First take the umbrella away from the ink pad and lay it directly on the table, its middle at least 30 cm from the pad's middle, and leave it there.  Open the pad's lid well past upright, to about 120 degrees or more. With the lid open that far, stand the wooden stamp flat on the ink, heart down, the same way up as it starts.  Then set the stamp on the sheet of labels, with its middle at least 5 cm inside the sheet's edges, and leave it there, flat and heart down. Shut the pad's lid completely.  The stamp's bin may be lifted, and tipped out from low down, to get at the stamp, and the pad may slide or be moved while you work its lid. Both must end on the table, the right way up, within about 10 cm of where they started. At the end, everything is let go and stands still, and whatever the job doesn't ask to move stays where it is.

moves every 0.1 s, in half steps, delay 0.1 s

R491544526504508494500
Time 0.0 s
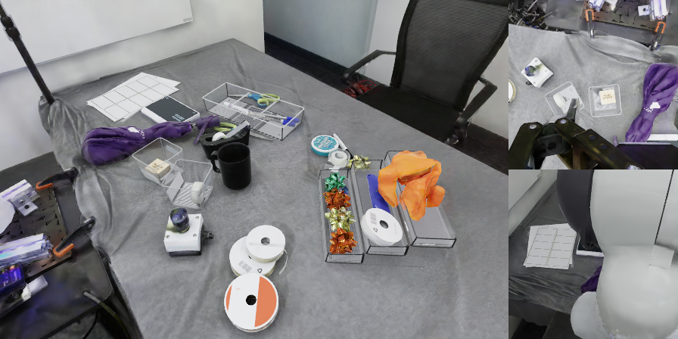C543 R419538409479594474429503571088e338469357

R481590552508516490500
R470630575512522486500
R460648585512526484500
R456652587514528484500
R456650587514530482500
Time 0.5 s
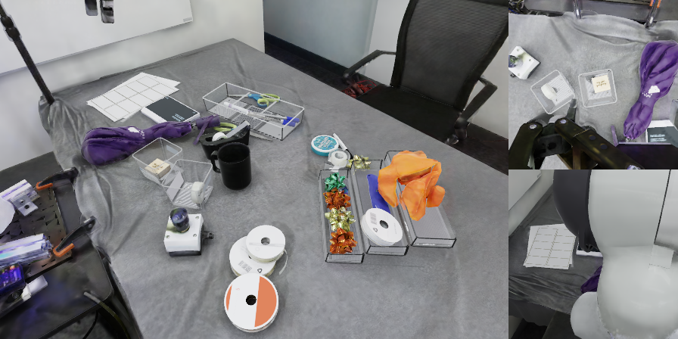C543 R417555419483597480436505577088e338469358

R458648585516530482500
R460648585516530484500
R460646585516530484500
R460646587516530484500
R464646583514530486500
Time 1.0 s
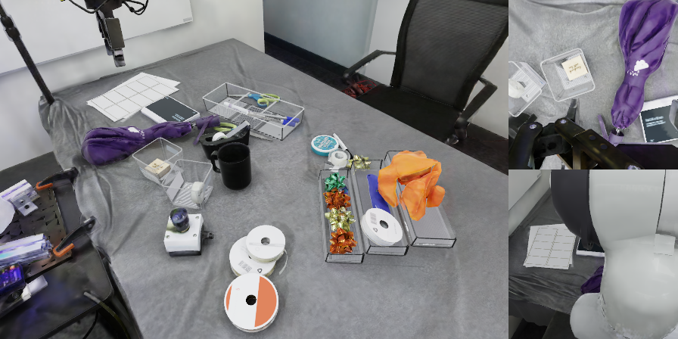C543 R411583436492599491450504587088e340469362

R464648579514528488500
R473646563512524490500
R481644550508518492500
R491638532504512496500
R498634520502508496500
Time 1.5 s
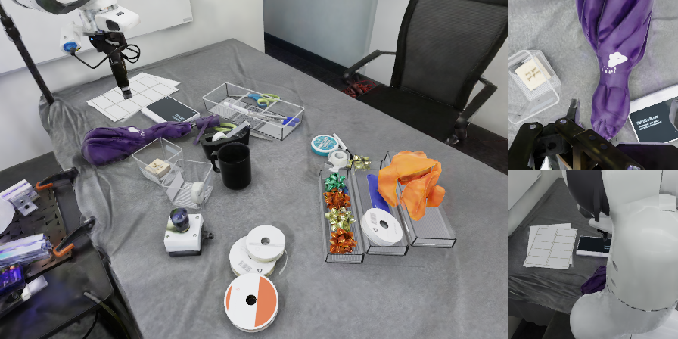C543 R405610448499600499463500593088e350471373

R502594512
R504556508
R506520506
R510500506
R510492506
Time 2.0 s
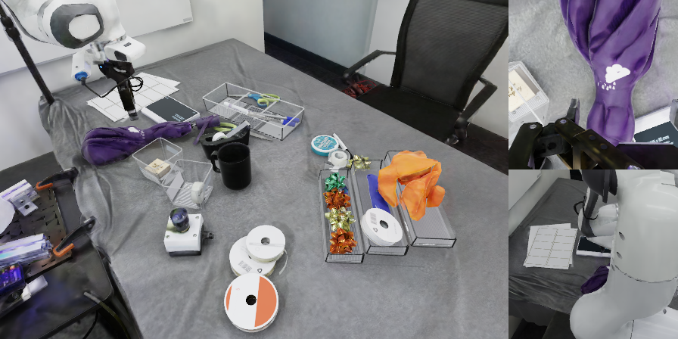C543 R404625449499600500465500594088e360475382

R510494504
R508494502
R504496500
hold
hold
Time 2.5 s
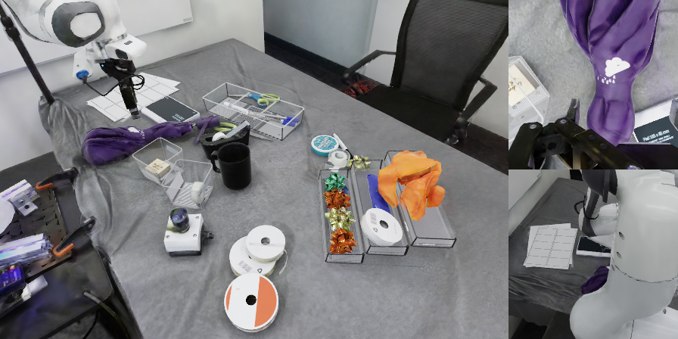C543 R405625450500600500466500594088e360475382

hold
hold
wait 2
R502528500
R506558504
R504564504
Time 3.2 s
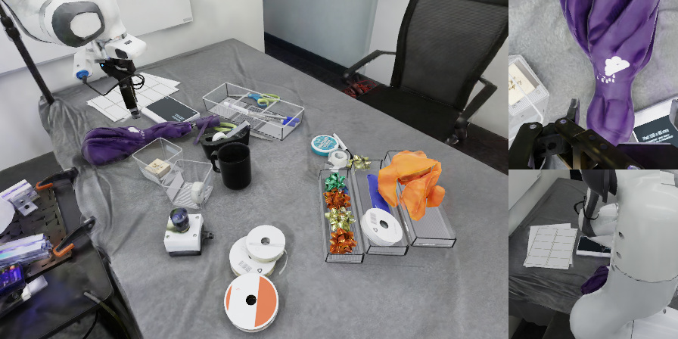C543 R405625450501600500466500594088e361476383

R500588502
R500600504
R500586506
R502594508
R502598510
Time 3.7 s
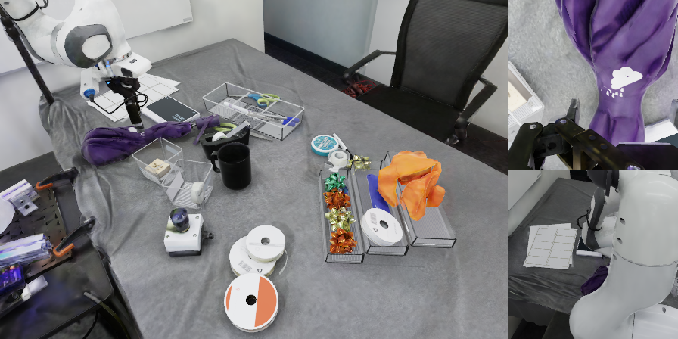C543 R405637449501600500465500594088e368481390

R504584510
R502580510
R504576510
R504556508
R504542506
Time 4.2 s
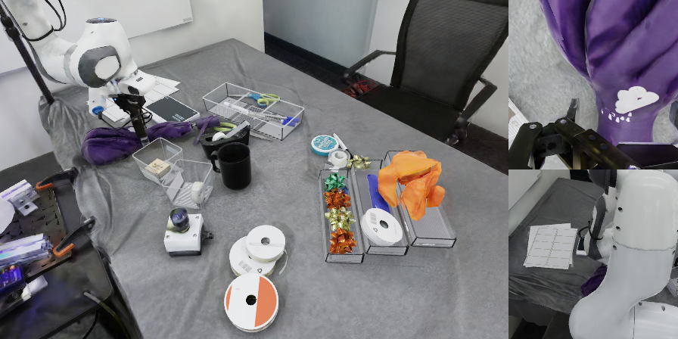C543 R405649449501600500465500594088e374488397

R504526506
R504518506
R502514504
R500514504
R500514502498500502460
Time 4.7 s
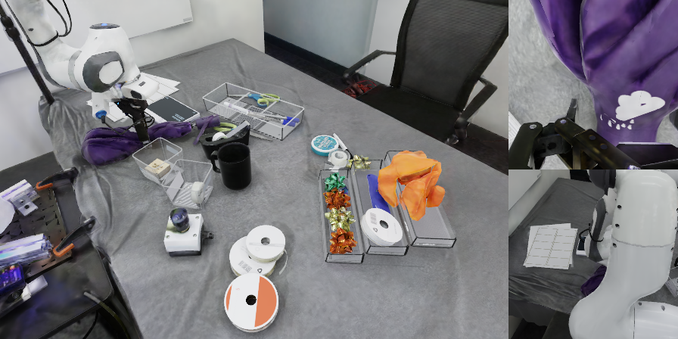C543 R406652450501600500465500594088e376490400

R500510502500500502460
R500506502500500502460
R500502500500500502460
R500500498500500502460
R498500500500500502460
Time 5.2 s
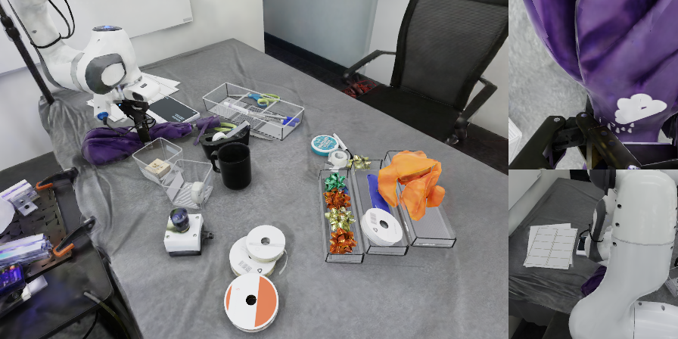C543 R406653450501600500466500594061e377491401

R498500500500500502460
R498500500500500502460
hold
hold
hold
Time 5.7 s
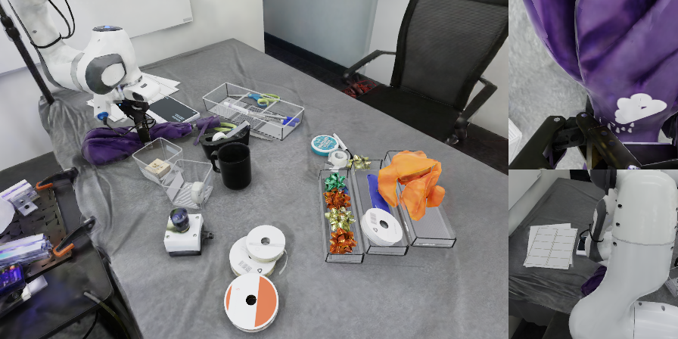C543 R406653450500600500466500594061e377491400

hold
R498452500
R498402500
R498354498
R502316494
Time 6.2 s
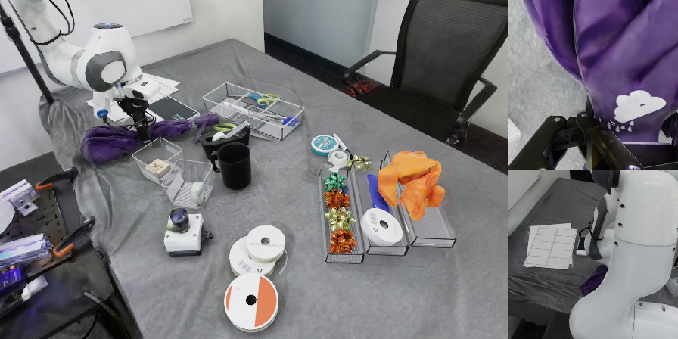C543 R405650451498600500466499594061e376489398

R502344486
R501344468
R499346454
R520354424500504498490
R540360399
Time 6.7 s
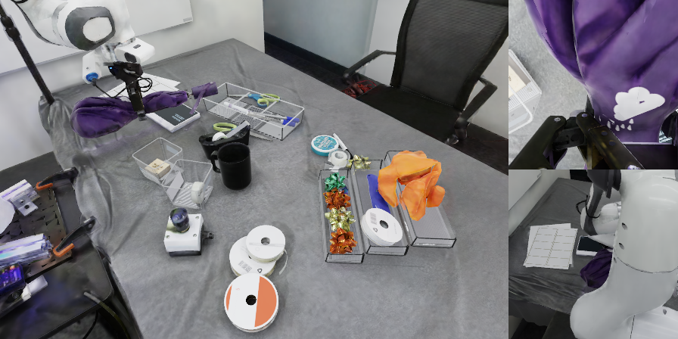C543 R408626452498600500465500594061e364477384

R549396387502506496490
R549432385502506498490
R542460391
R528474419
R528478425502504500490
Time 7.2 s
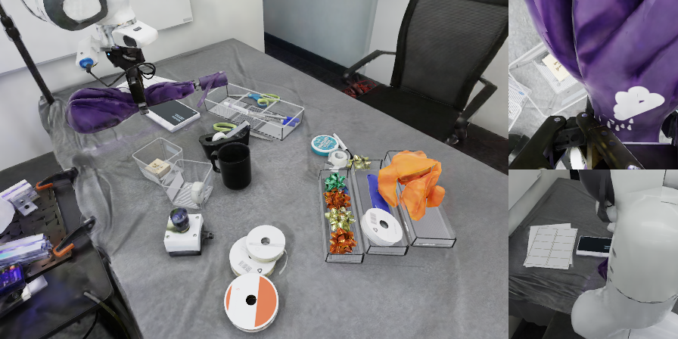C543 R419613435500600499468501595061e354472372

R532478425
R538476419504506498490
R532476429
R534476427504504498490
R536476427
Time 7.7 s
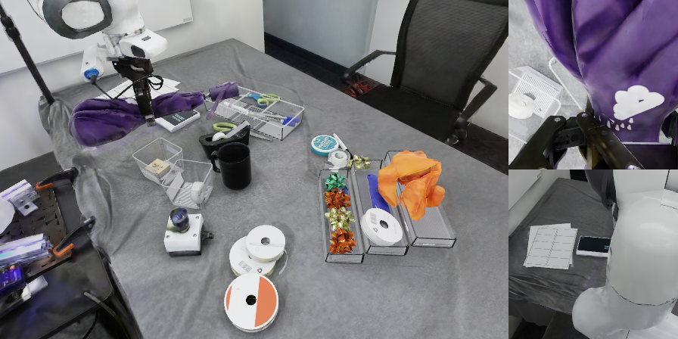C543 R426613422499600498470501595061e355471370

R542476419504504498490
R534476433
R536476431504504498490
R538476431504504498490
R544476423502504496490
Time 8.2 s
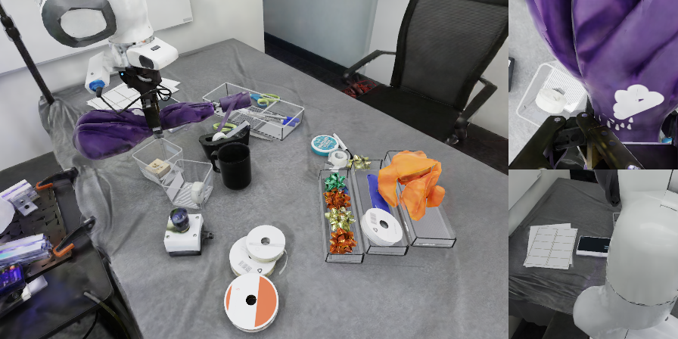C543 R434613409498600499472501596061e356471367

R537476437
R541476435502504496490
R546478431
R554478423502502498490
R547482435
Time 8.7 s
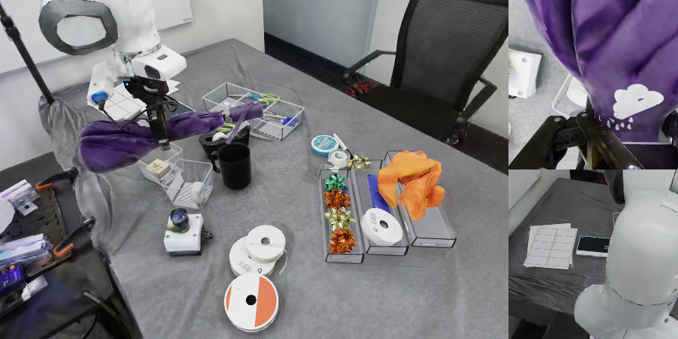C543 R441612396499600499474500597061e358471365

R550484433502502498490
R550486433502504500490
R554488425
R547488439
R549488437
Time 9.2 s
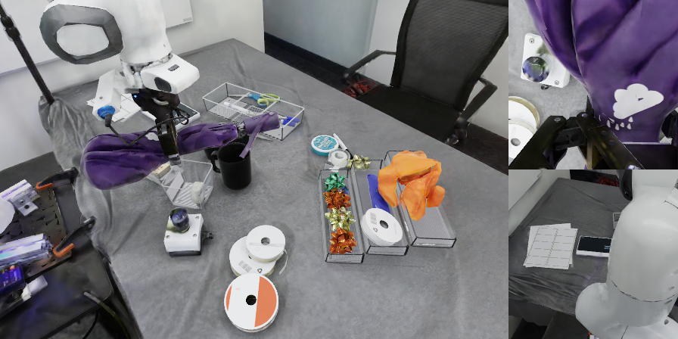C543 R450612382500600499476501597061e361472363

R551488435502504500490
R556488429
R547488441
R549488439
R551490437
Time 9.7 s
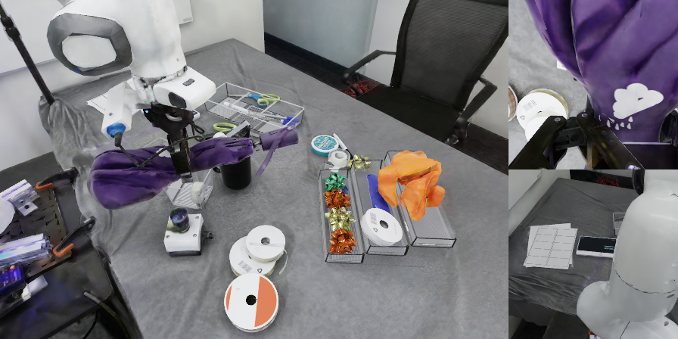C543 R458612370500600498477502597061e366474362

R556490429504504500490
R547488441
R551490437
R553490435
R560490427
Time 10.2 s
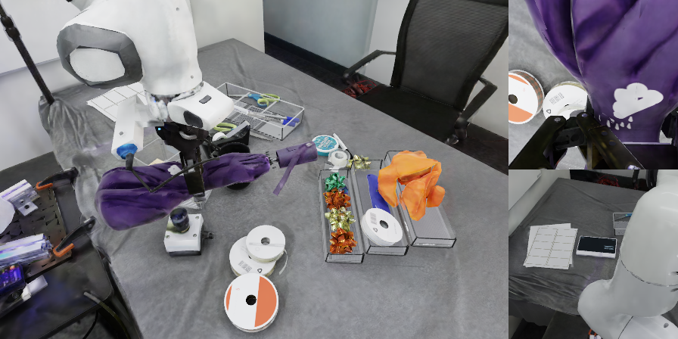C543 R466613357500600499479501598061e372476361

R551488439
R553490435
R555490435
R560490427
R551488439
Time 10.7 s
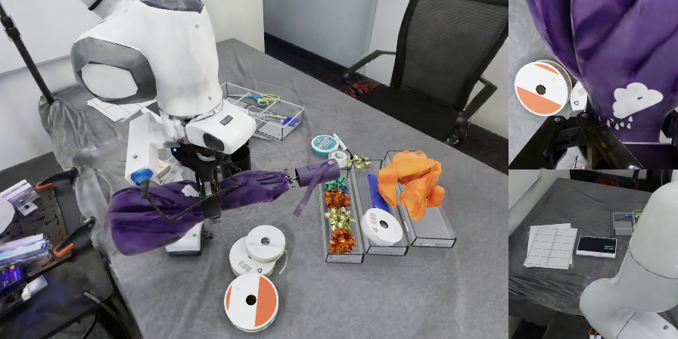C543 R474614345499600499479501598061e379480359

R553488435502504498490
R556488433
R562488425
R553486437
R556488433
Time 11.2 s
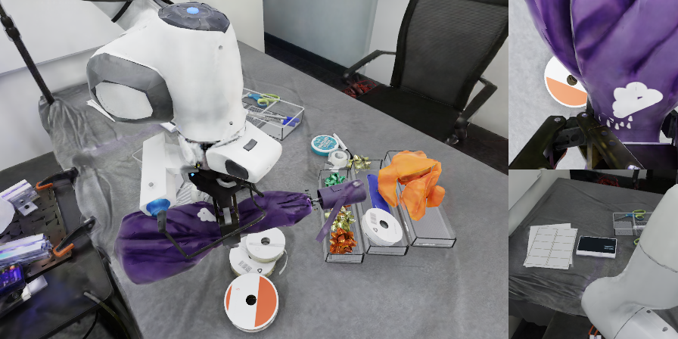C543 R483615332499600499480501598061e387484357

R560488431
R564486423
R555486435
R558486431
R560486429
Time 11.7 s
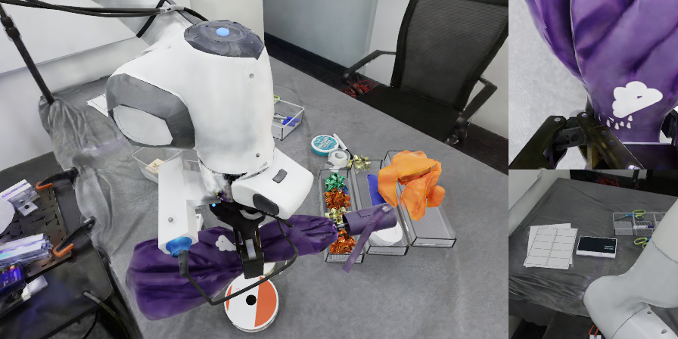C543 R491616320499600499480501598061e394490353

R566486423
R557484435
R562486433502502498490
R564486431
R570486424
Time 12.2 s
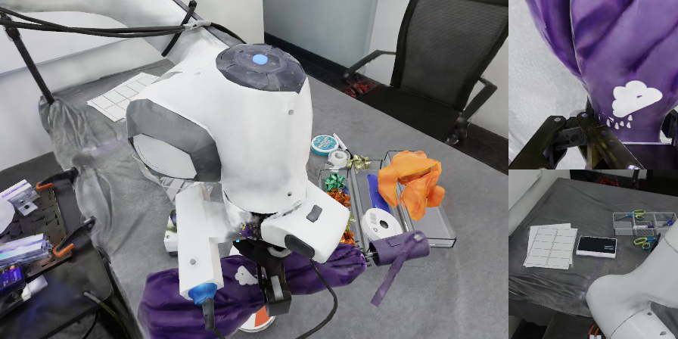C543 R499617307499600499481501598061e401498348

R561486435
R561498435
R563508435
R568516433
R561536441
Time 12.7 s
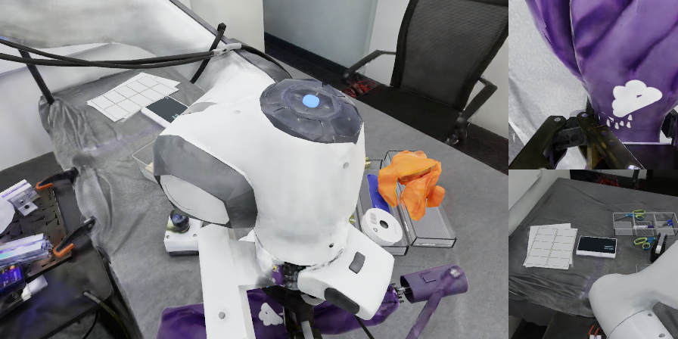C543 R506620295498600499482500598061e407508343

R555554451
R547560465
R538566479
R532568489
R530558495
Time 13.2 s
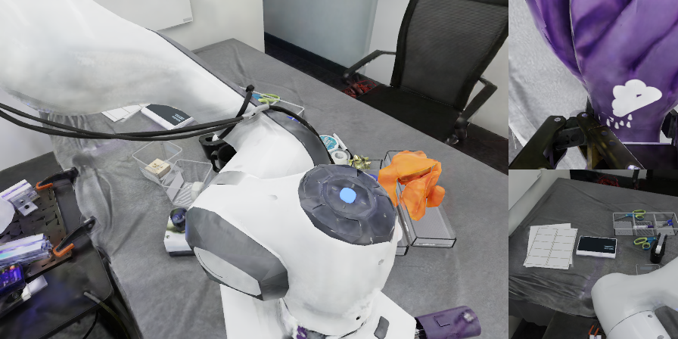C543 R511634288497600500482499598061e413522337

R530552495498500492490
R528540493498500492490
R528530493498500492490
R528516491498502492490
R528508491498502492490
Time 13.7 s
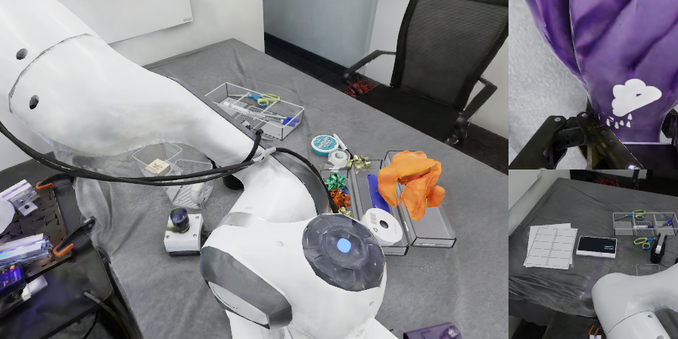C543 R511648288496600501481499598061e416532336

R528502493498502492490
R526500493498502492490
R526496493498502492490
R524498493498502492490
R524500491498502492490
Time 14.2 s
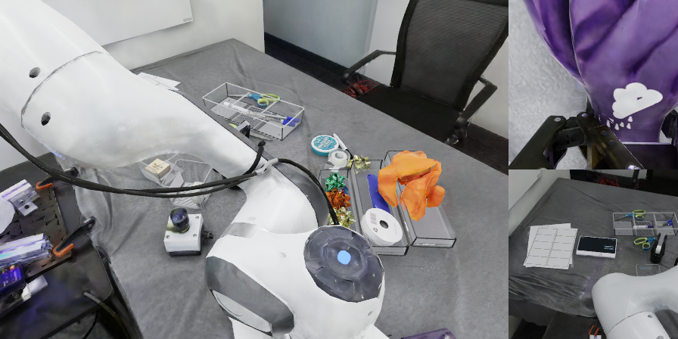C543 R511651288496600501481498598061e416535335

R524504491498502492490
R524506491498502492490
R522502490498502492490
R522498490498502492490
R522498490498502492490
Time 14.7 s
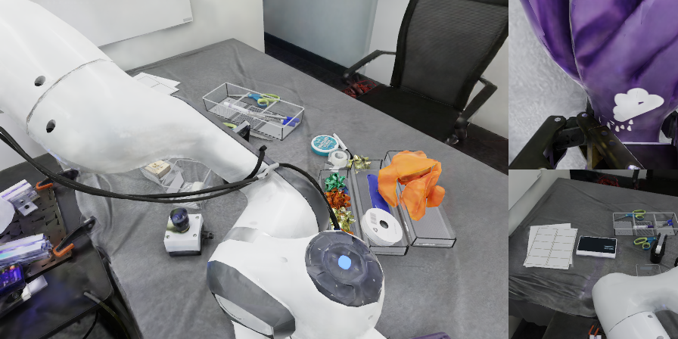C543 R512653288496600501481498598061e417537335

R522496490498502492490
R522496490498502492490
R522496490498502492490
R520496490498502492490
R518496492496500492490
R516498494496500494490
R512498496
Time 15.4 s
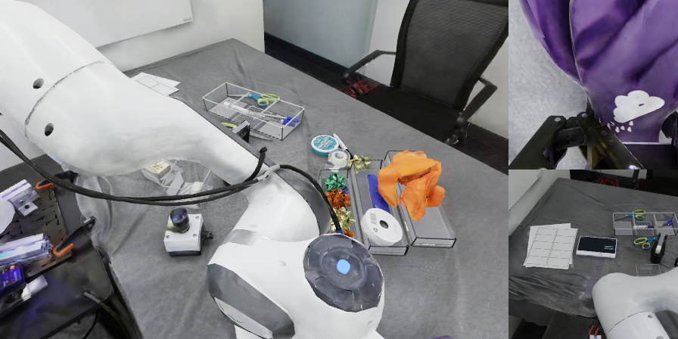C543 R513653287498600501482498598061e416537334

R508498498
R508498498
R504498500
hold
hold
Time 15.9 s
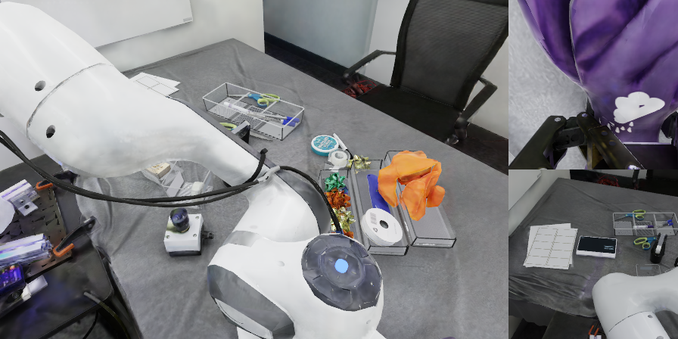C543 R514653287500600500482500598061e417537334

hold
hold
hold
hold
R498498502
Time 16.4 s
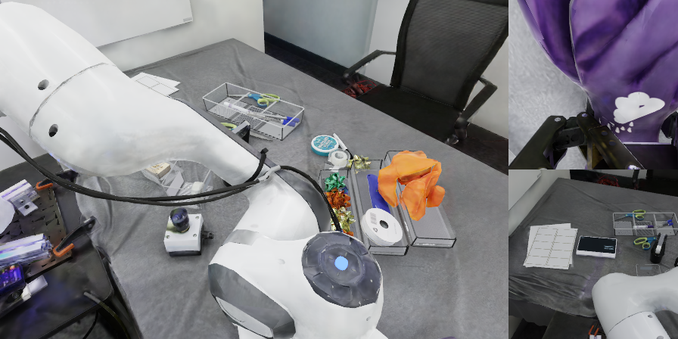C543 R515653287500600500482500598061e417538335

R498498502
R498498502502500500528
R498498502502500500528
R498498502500500500528
R496498502500500502520
R494500502500500502511
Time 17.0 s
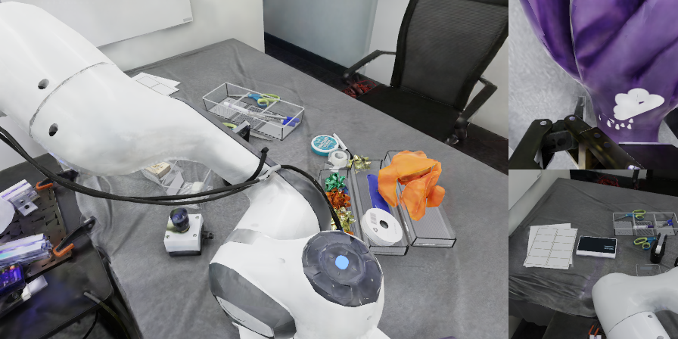C543 R515653287501600500482500598082e417538335

R492500500
R492500500
R492500500
R492500500
R492500500
R492500500
R494500502
R494446502
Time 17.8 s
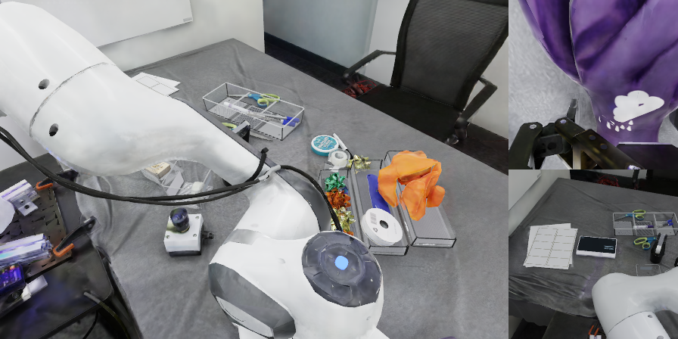C543 R515653287500600500482500598088e417537335

R496392502
R494342504
R488314508
R465318531504504510500
R443334553504506516500
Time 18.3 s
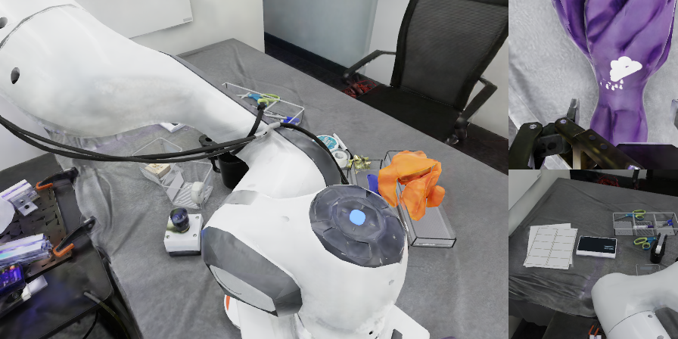C543 R516633287501600500482500598088e414526337

R416386588507514526492
R395428616507522534492
R383468633507526540488
R377488639507528542495
R377492637507528542490
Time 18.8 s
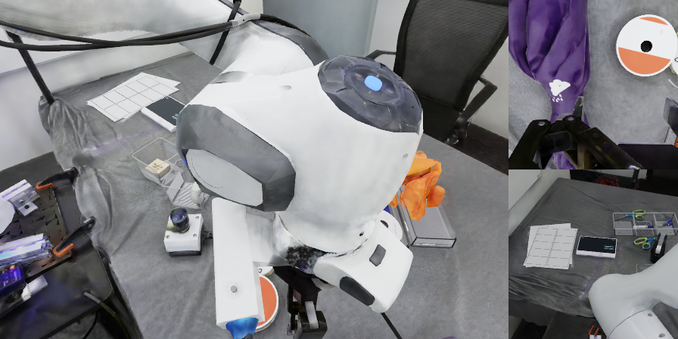C543 R503614305485598509492490599077e408509344

R377490633507528542494
R379486629507528540490
R381484631507528540494
R385482637509530538490
R389482644511532538494
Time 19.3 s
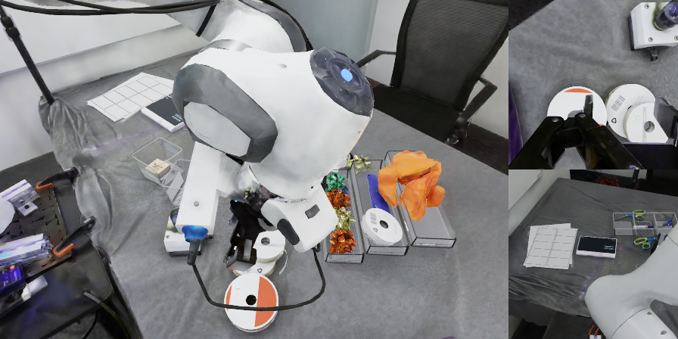C543 R481614331461590519511484598063e405502351

R391484646511532538490
R391488646511532538495
R393494644511530536491
R393500644509530534495
R395508642509528532492
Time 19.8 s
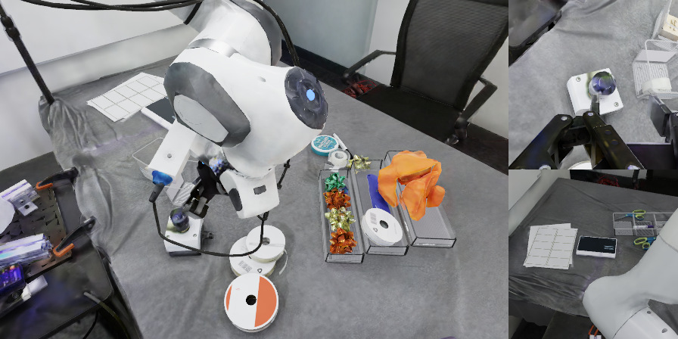C543 R460613357444575535532481593050e401497357

R395512642507528532500
R395518642507526532493
R397524640505526530500
R407538630505526532492
R419552618505528532500
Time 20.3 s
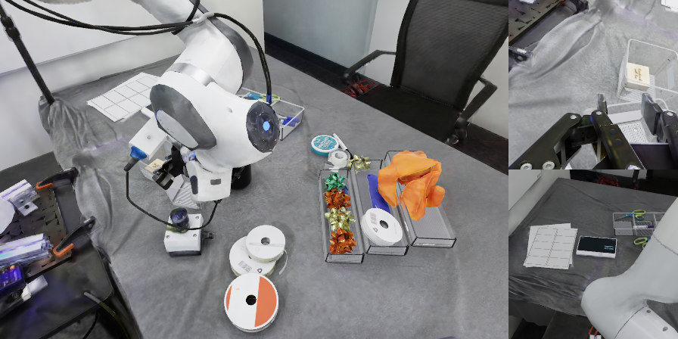C543 R439617384435558548548483586040e399495361

R452542579502522522500
R483532542498516512500
R506520516496510504500
R518510506496508500500
R522508504496508500500
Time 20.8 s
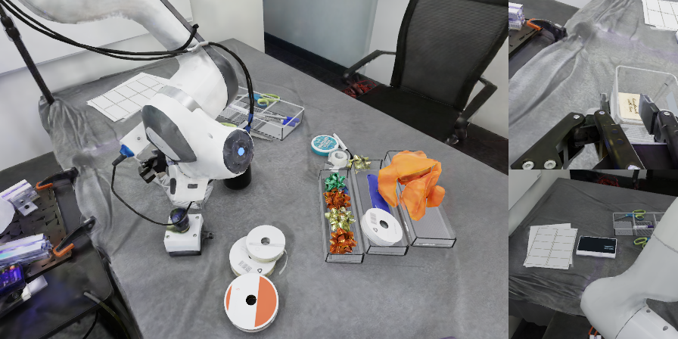C543 R429622396432548556557487581035e400496363

R522508504496506500500
R518506502496506500500
R514504502
R510504502
R506502502
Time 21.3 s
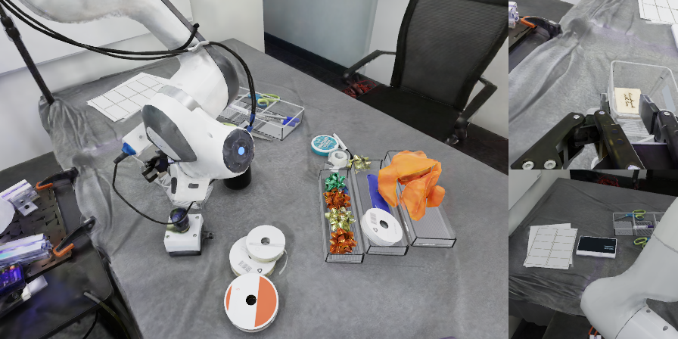C543 R431623396434550557560488579035e400496363

R504502500
hold
hold
hold
hold
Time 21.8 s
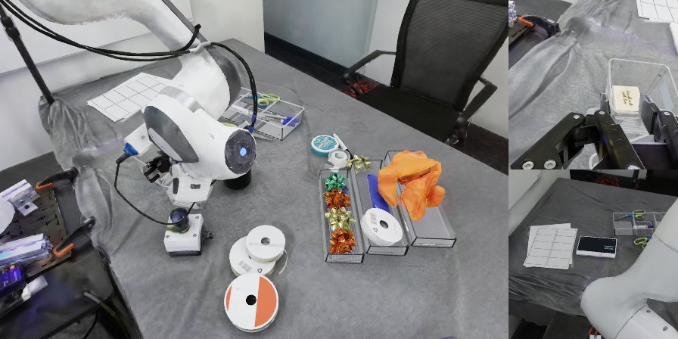C543 R432623396435550557560488579035e401497363

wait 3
R478508516
R457518529
R437528543
R425536548
R427540544
R435540539
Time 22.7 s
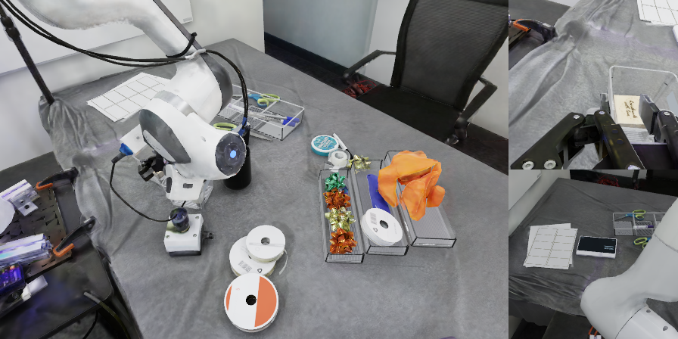C543 R425627402434548557560489579035e401497364

R443540533
R449540527
R464530517
R474520507
R486510502
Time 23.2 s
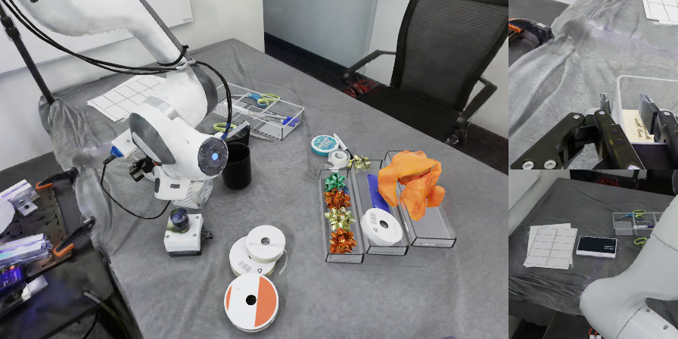C543 R417634408434548557561490579035e401497367

R490506500
R492504500
R492504500
R490502500500498496465
R492500500500498496465
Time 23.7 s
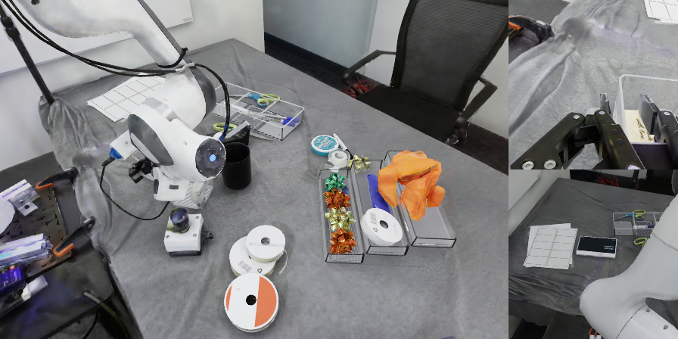C543 R416635408434549557560489579034e401498367

R494498498500498498467
R498494498500500498478
R500494498500500500488
R502494498
R502494498
